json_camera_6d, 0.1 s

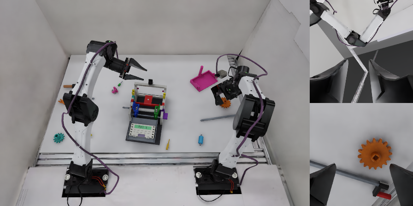R 379 -23 1034, -20 17 96, 86 -44 25, 93. L -54 -123 810, 91 34 22, 35 -94 -1, 39. Camera 946, 0 -53 -85
{"right": {"position": [0.379, -0.023, 1.034], "rotation": [-0.467, -0.882, 0.062, 0.862, -0.439, 0.255], "gripper": 0.093}, "left": {"position": [-0.054, -0.123, 0.810], "rotation": [-0.205, -0.088, 0.975, 0.354, -0.935, -0.010], "gripper": 0.039}}

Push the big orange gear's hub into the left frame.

{"right": {"position": [0.396, -0.024, 1.033], "rotation": [-0.425, -0.898, 0.116, 0.891, -0.393, 0.226], "gripper": 0.094}, "left": {"position": [-0.054, -0.123, 0.810], "rotation": [-0.206, -0.089, 0.975, 0.354, -0.935, -0.011], "gripper": 0.039}}
